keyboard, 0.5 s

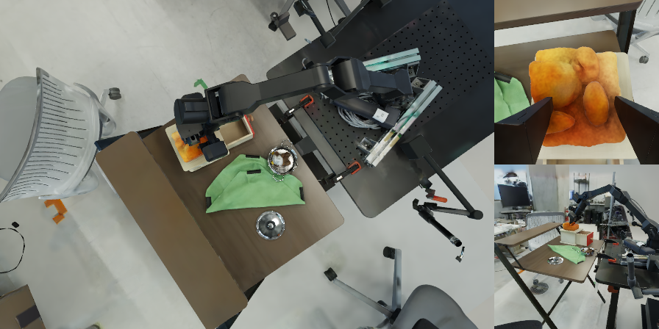R -149 817 117, -48 84 -24, -42 2 91, 61. Camera 985, 0 100 4, 100 0 0

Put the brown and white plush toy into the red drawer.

> d88 r4 s22 i3 e8 l10 x12
